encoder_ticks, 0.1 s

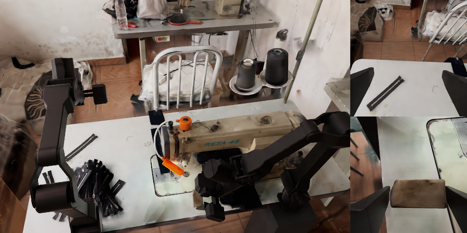R joints 84 78 29 -5 6 0, 52 -22 37, 17 57 -80, 98 -17 9, 63. L joints -1 71 73 -44 1 0, 354 323 280, 75 -3 -66, -2 -100 2, 86. Camera -409 143 895, 70 -13 -70, -18 -98 0
3005,2940,2379,1993,2122,2049,63,2040,2851,2880,1551,2058,2043,86

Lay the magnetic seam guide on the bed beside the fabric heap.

3004,2941,2379,1992,2122,2044,22,2040,2851,2880,1551,2058,2043,86
